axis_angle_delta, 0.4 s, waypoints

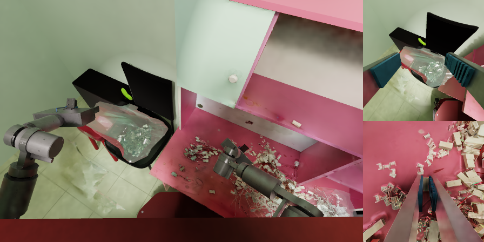R 382 -301 17, 29 -41 -87, -81 -59 0, 9. L 468 373 291, 74 0 -67, 1 -100 1, 74. Base. Camera 60 -1 846, 54 -1 -84, -1 -100 0

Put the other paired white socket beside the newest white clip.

right position: -2.3 6.6 9.1; rotation: 0.96 0.21 0.19 0.5; gripper: 0.2
left position: 0.0 0.0 0.0; rotation: 0.63 -0.59 0.51 0.1
base: 0.0 0.0 0.0
